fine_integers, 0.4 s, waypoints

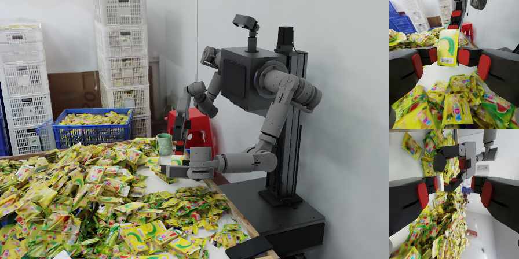R 403 83 181, 40 85 -35, 16 31 94, 106. L 403 127 96, -15 -91 -39, -96 22 -15, 29. Camera 903 1675 883, -32 -88 -34, -94 34 0
40259,8347,18106,5423,23336,16261,10600,40292,12741,9641,12350,-17196,9994,2899

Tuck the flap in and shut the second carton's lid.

40229,8223,18195,5458,23313,16284,10568,40184,12411,9921,12255,-17235,9992,1957
